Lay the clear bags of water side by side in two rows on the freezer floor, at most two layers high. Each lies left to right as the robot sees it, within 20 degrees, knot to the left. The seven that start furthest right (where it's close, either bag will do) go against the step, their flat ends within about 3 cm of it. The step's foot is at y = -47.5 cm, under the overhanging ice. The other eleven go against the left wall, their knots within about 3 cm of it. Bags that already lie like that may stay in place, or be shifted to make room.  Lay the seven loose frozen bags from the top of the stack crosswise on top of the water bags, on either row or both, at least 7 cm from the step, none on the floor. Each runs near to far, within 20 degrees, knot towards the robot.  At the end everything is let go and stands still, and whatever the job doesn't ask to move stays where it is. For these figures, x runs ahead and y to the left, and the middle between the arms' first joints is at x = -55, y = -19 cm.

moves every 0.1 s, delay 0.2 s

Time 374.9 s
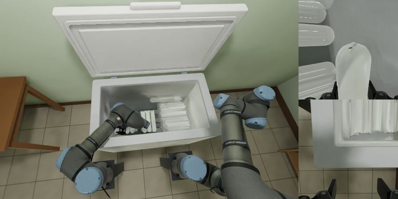C567 R636714314500600500490500599065 L428892323447585499415447502046

L501515497504494501490
L501512498504495501490
L501511498503496501490
L501510498503496501490
L501508499502497500514
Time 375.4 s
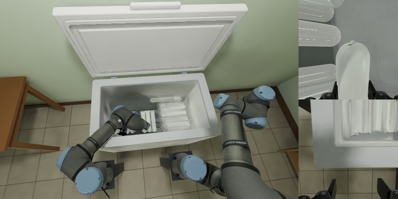C567 R636714314500600500490500599065 L428897322446584499416446495046

L501505500502498500510
L501503500501499500510
L501502500501500500510
L501501500500500500510
hold
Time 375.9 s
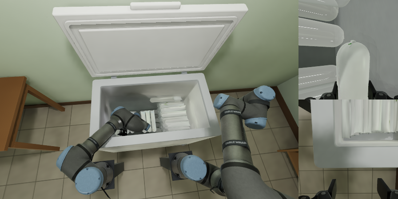C567 R636714314500600500490500599065 L428899321446584499416446491052

hold
hold
hold
hold
hold
